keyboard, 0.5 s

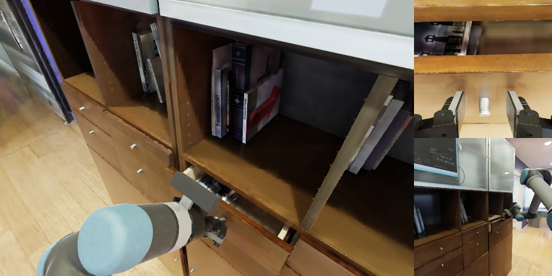R 14 467 279, 44 72 53, 77 0 -64, 36. Camera 430, 0 64 77, 100 0 0

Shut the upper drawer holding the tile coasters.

> d12 w15 x1
